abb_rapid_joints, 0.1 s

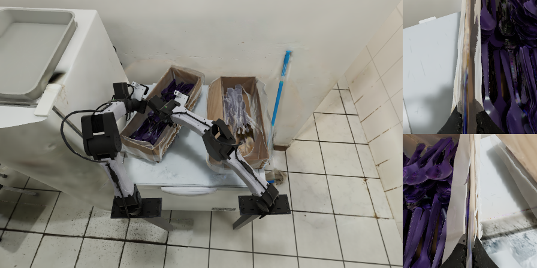R joints 49 149 134 -55 45 69, 459 77 139, 69 -29 -66, -44 -89 -7, 6. L joints 7 115 75 -10 22 26, 507 269 135, 62 -31 -72, -45 -89 0, 10. Camera -164 -18 1021, 48 1 -88, -2 -100 -2
T_ROB_R: MoveAbsJ [49.0,148.8,134.3,-55.4,45.2,68.5], vmax, fine, tool0;
T_ROB_R: g_MoveTo 5.8;
T_ROB_L: MoveAbsJ [7.3,115.2,75.0,-10.4,22.2,25.7], vmax, fine, tool0;
T_ROB_L: g_MoveTo 10.2;

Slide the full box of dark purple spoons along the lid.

T_ROB_R: MoveAbsJ [48.7,148.4,132.6,-52.8,45.3,65.8], vmax, fine, tool0;
T_ROB_R: g_MoveTo 0.0;
T_ROB_L: MoveAbsJ [7.4,114.7,75.1,-11.0,21.8,24.6], vmax, fine, tool0;
T_ROB_L: g_MoveTo 0.0;
